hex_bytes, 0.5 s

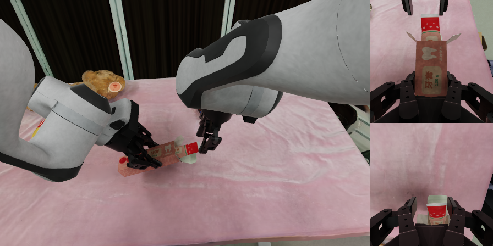R 53 547 437, -24 97 -3, 6 -1 -100, 49. L -73 588 416, 66 75 5, 7 0 -100, 43. Camera 725, 1 74 67, 100 -1 0

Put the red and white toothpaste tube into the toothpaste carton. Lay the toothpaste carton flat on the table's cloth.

8F38027A58095197F66B6800800800800800800F5B
